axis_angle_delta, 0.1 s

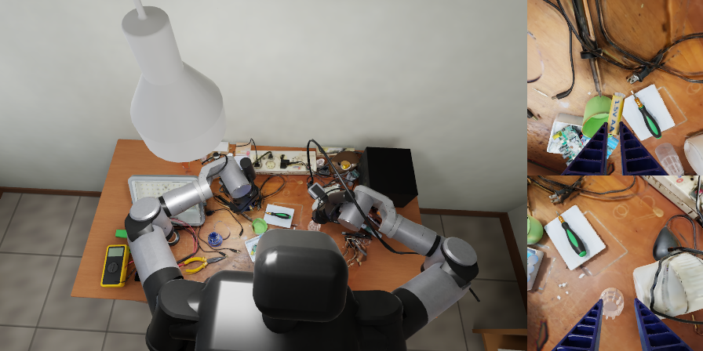R 389 -146 136, 31 32 -89, 71 -70 0, 35. L 394 102 117, 5 -12 -99, 75 -65 12, 14. Camera -20 29 1246, 44 3 -90, 6 -100 0

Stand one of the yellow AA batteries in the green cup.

right rotation: -0.34 0.94 -0.01 0.1; gripper: 3.6
left position: -1.0 -0.8 0.8; rotation: -0.56 0.47 0.68 9.6; gripper: 0.8
